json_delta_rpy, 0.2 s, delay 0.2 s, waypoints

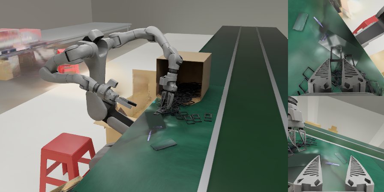R 365 -250 184, 94 1 -35, 12 -95 28, 119. L 500 36 91, -11 -25 -96, -87 49 -3, 48. Camera 946 -1674 810, -31 89 -34, 94 33 0

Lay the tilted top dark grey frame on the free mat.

{"left": {"position": {"x": 38.5, "y": -43.0, "z": -7.0}, "rotation": {"roll": -2.6, "pitch": 2.4, "yaw": 33.5}, "grip": 0.34}}
